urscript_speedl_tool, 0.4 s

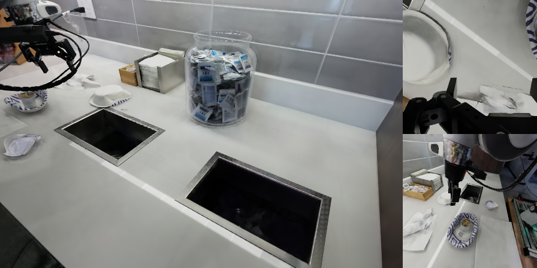R -486 276 721, 4 98 20, -100 6 -6, 87. Camera 389, 1 60 80, 100 -1 0

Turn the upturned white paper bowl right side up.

speedl(in_tool([-0.021, -0.136, 0.009, 0.09, -0.15, 0.68]), a=5)
rq_move(1)
